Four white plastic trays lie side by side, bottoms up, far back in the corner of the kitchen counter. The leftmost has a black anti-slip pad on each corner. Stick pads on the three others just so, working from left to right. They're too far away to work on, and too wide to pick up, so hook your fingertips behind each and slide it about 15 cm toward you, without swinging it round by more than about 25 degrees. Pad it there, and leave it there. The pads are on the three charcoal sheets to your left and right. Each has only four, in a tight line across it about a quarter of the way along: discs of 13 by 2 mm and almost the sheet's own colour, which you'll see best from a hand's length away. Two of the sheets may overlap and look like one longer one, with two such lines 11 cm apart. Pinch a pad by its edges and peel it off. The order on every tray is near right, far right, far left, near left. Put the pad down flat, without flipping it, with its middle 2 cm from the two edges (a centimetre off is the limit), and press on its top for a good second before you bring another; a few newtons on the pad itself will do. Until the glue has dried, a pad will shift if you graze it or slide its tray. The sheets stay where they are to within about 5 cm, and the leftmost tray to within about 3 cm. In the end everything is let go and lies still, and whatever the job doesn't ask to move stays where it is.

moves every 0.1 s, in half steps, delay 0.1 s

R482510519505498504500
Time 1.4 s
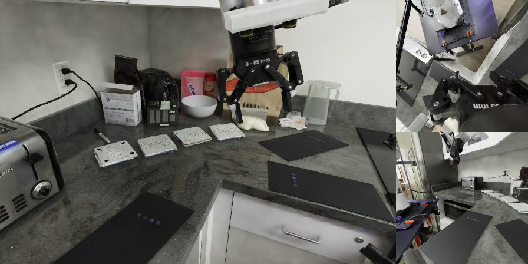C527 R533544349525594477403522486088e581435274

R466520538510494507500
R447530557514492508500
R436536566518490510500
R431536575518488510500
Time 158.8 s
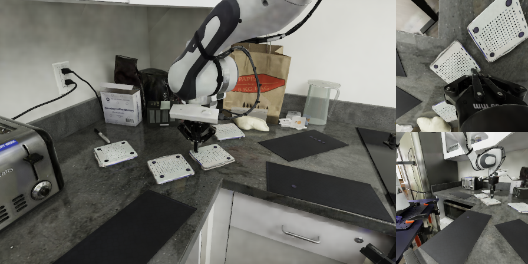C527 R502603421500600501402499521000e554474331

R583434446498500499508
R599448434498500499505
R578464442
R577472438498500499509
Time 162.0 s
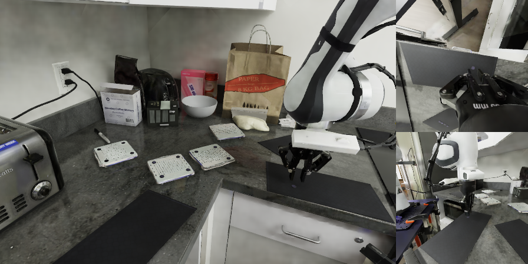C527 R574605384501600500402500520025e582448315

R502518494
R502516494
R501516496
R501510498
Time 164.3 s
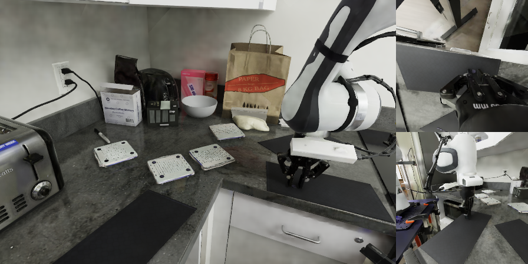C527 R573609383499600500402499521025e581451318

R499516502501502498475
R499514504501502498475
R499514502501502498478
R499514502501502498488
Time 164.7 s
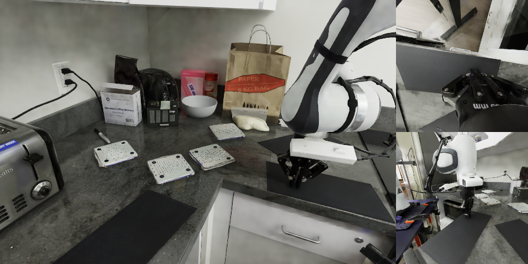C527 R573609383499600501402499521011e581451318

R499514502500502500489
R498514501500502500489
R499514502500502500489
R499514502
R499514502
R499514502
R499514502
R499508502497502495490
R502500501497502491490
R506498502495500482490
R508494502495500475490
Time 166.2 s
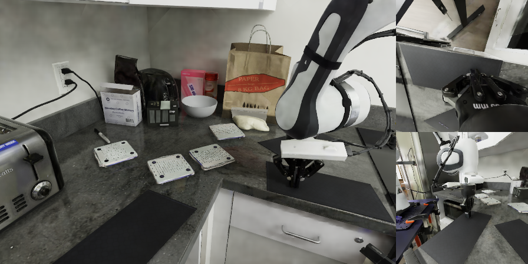C527 R573609383514599498403514521011e572452317

R512484502490502470490
R516476503494502473490
R506442506496502484490
R500408508498500493490
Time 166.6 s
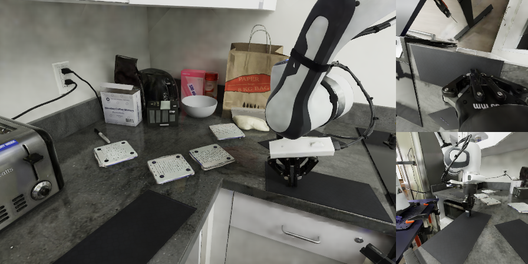C527 R572608384523597496405524521011e567452316

R471406512498500499490
R450412514499500504490
R429430512500500508490
R439454502498500506490
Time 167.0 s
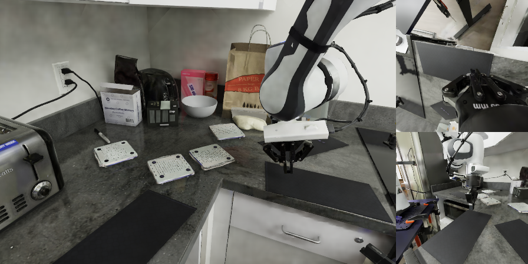C527 R565597388522598498405522521011e568449312

R434472503496500507490
R429482506496502507490
R419486513496502507490
R434488511496500505490
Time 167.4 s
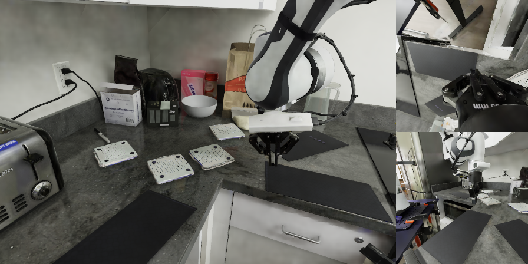C527 R554594390516599499404516521011e568448310

R433494515496500505490
R428496518496500507490
R418496521496502507490
R434498518496500505490
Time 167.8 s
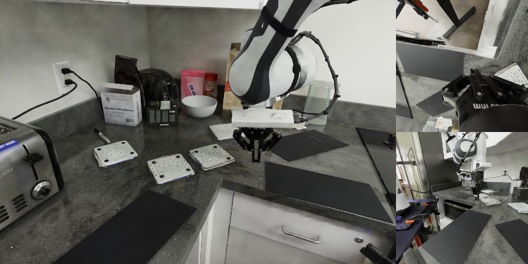C527 R542594393511599500403510522011e565450311

R432498519496500505490
R427498520496500507490
R418496523496500507490
R432496519496500505490
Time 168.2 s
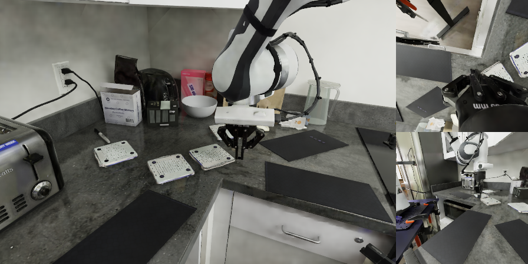C527 R532594396506600501402506521011e563452313

R432504519496500505490
R433510519496502505490
R434514518496502505490
R440514517496502505490
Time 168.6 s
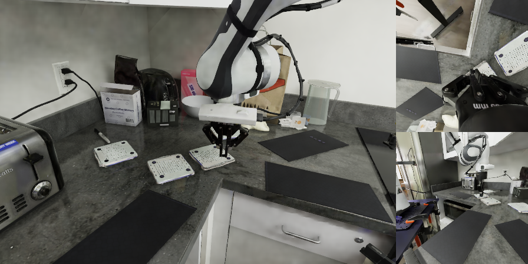C527 R521595399502600502402501521011e560455316

R454510515
R469516512
R481518509
R488520505
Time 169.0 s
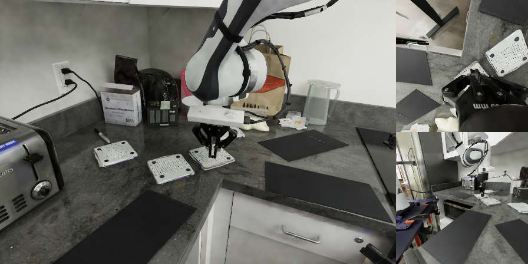C527 R514598401499600502402499521011e557458319

R491520503
R491518503
R491516503
R490516505
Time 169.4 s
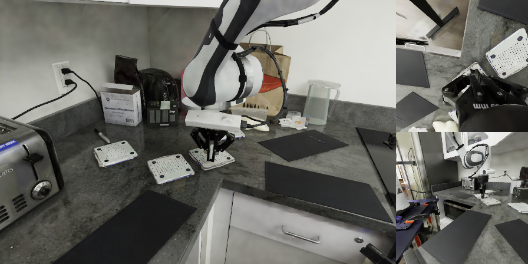C527 R513601401500600501402500521011e556460320

R490512505
R492506506
R494502505
R494498505
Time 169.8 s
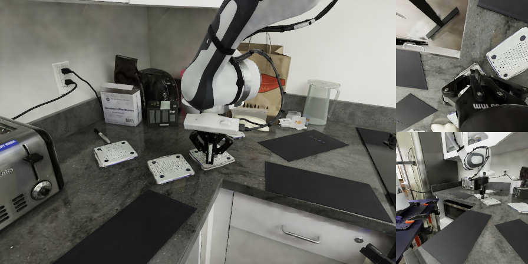C527 R513603401500600500402500521011e555462321

R494496505
R497496503
hold
hold
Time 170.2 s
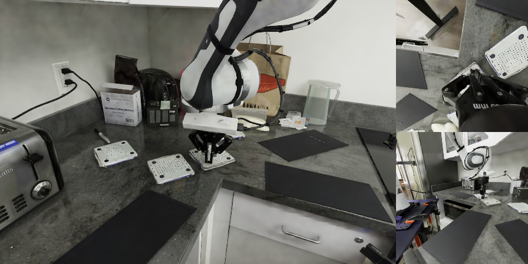C527 R512602402500600501402500521011e555462322

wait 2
R501504498
R501508496
R501510498
R501510498
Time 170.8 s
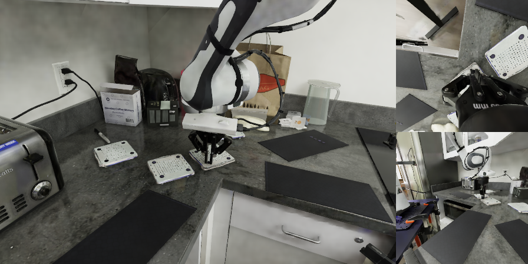C527 R512603402500600500402500522011e555463322

R500506500
hold
hold
hold
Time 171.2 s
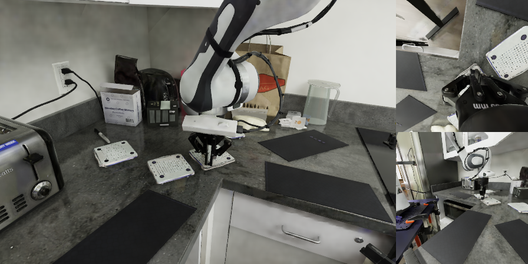C527 R512604402500600500402500522011e554463322

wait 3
R499504502
R499506502
R499506502500500500514
R499504502500500500510
R499502502500500500510
R499498502
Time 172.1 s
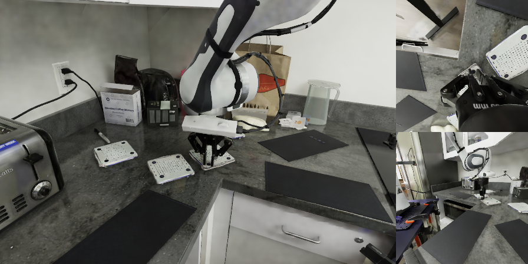C527 R512604402500600500402500522020e554463322

R500490500
R500480500
R501480498
R503482497
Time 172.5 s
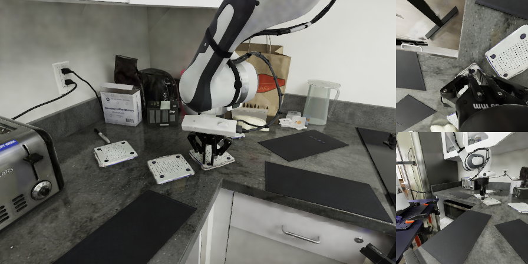C527 R511604403500600501402500522021e554463322

R504484493500500500479
R505486489498500499479
R506490487498500499482
R506494487498500499492
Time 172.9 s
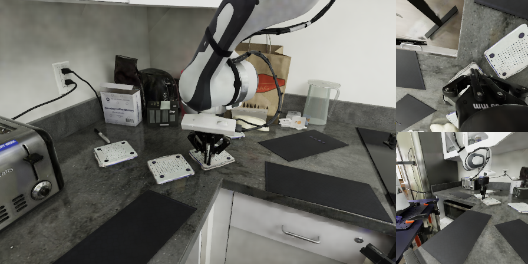C527 R511603403500600501402499522004e554463322

R506502487
R508508486
R508512486
R506516487
R505520489
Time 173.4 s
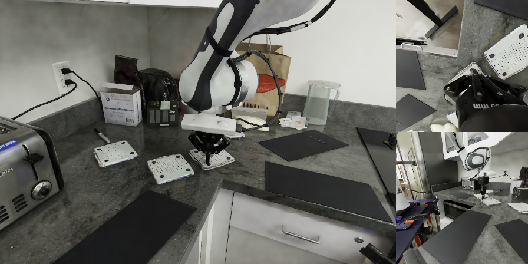C527 R511604402500600501402500522000e554463322

R505524491
R504524493
R502522494
R502524494
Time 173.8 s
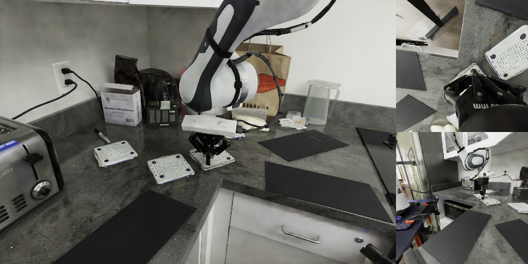C527 R511604402500600500402500522000e554463322

R502524494
R502522494
R502522494
R502522494
R502522494
R502522494
R502522494
R502522494
R502522494
R502522494
R502522494
R502522494
R502522494
R502522494
R502522494
R502522494
R502504494
R502484494
R506452502504494501500
R509420511510490501500
R521412536516484501516
R533414558521478500516
R546430570521474498513
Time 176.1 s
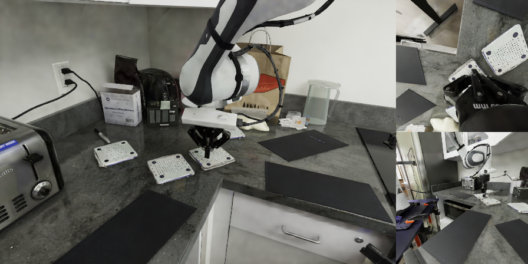C527 R511596407498600506402497518012e556461321

R553454581521474498523
R553472587521474498519
R551480593524474497519
R545486599524472497532
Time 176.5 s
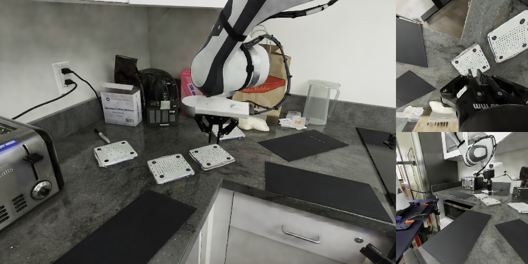C527 R518591418497599516400495507031e559460321

R541492605524472497523
R538494608524472497519
R537496612524472497525
R535496613523472499516
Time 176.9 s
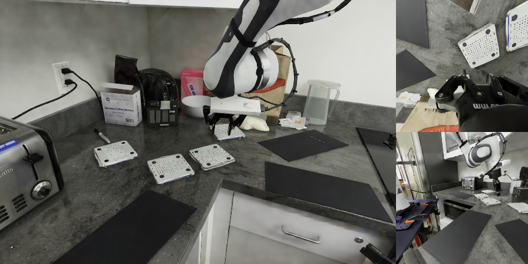C527 R524591431495596527400496496054e562463326

R531494612523472499512
R529494609523472499506
R527494602521474498500
R522494592519478499500
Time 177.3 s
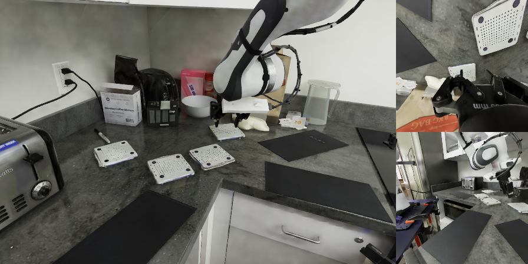C527 R529591444492593536401497485067e565467331

R515492580517480499500
R509492566513484500500
R508490555511484499500
R506490550511486499500
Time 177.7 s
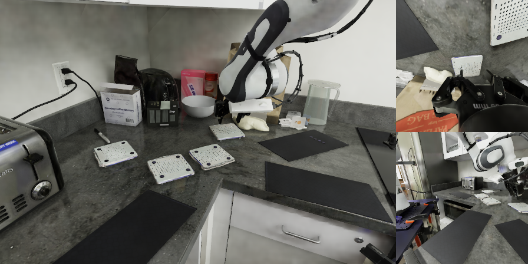C527 R532592452489591540402497479067e568472335

R507488546511488499500
R508488542509488499500
R507490538509488499500
R507488538509488499500
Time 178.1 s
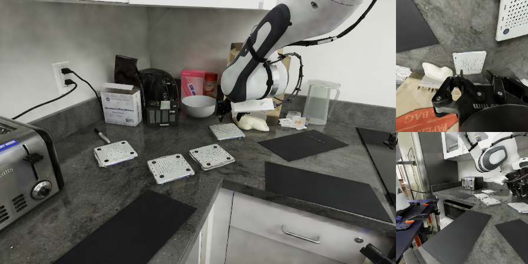C527 R533592456488590542403498476067e570473337

R507488538509490499500
R507490533509490499500
R504490528507492498500
R502490521505492497500
